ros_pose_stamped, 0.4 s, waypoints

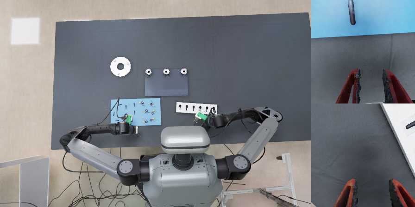R 229 -199 86, 7 11 -99, 81 -59 -1, 29. L 196 266 62, -1 -8 -100, -7 -99 8, 21. Camera 170 116 1482, 13 -1 -99, -4 -100 0
right_pose: {position: {x: 0.2285, y: -0.1993, z: 0.0856}, orientation: {x: -0.888, y: -0.454, z: -0.057, w: 0.032}}
right_gripper: {position: 0.0291}
left_pose: {position: {x: 0.1962, y: 0.2659, z: 0.0620}, orientation: {x: 0.999, y: -0.035, z: -0.004, w: 0.042}}
left_gripper: {position: 0.0214}

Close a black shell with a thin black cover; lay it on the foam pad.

right_pose: {position: {x: 0.2572, y: -0.1656, z: 0.0799}, orientation: {x: -0.753, y: -0.656, z: -0.054, w: 0.019}}
right_gripper: {position: 0.0278}
left_pose: {position: {x: 0.2385, y: 0.2580, z: 0.0604}, orientation: {x: 0.999, y: -0.014, z: -0.002, w: 0.034}}
left_gripper: {position: 0.0206}
